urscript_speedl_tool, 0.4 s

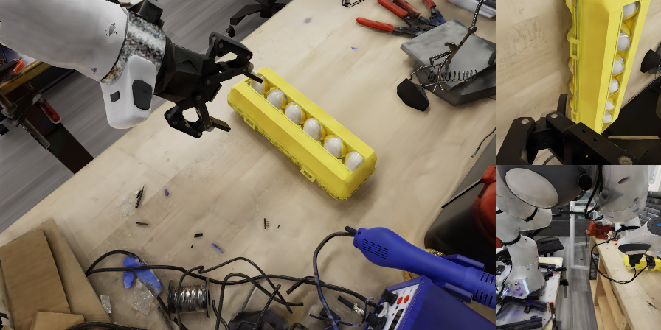R -5 430 325, 69 71 15, 55 -65 52, 87. Camera 554, 0 89 45, 100 -1 0

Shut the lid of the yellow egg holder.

speedl(in_tool([0.001, 0.000, 0.000, 0.00, 0.00, 0.00]), a=5)
rq_move(0)
